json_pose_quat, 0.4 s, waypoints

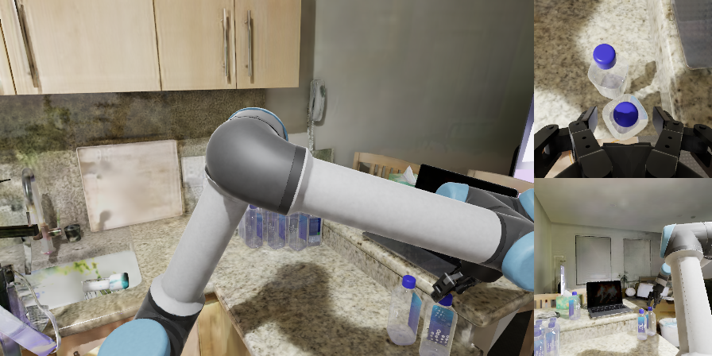R 563 -335 408, 19 43 -88, 91 -41 0, 62. Camera -174 -468 882, 70 65 -31, 68 -73 0
{"arm": {"position": [0.563, -0.335, 0.408], "rotation": [0.130, -0.815, -0.527, -0.203], "gripper": 0.062}}

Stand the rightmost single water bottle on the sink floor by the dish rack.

{"arm": {"position": [0.565, -0.329, 0.394], "rotation": [0.132, -0.815, -0.527, -0.203]}}
